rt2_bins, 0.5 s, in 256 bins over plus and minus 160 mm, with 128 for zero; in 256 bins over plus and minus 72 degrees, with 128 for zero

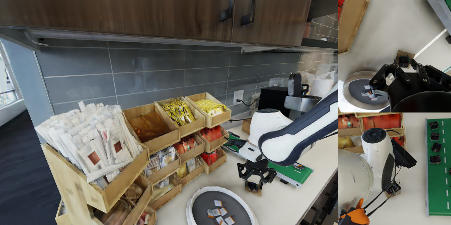R 375 -48 21, 0 0 -100, -77 -64 0, 54. Camera 167 491 528, 81 -49 -32, -53 -85 -4

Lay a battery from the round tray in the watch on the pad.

0 131 184 159 128 127 94 141
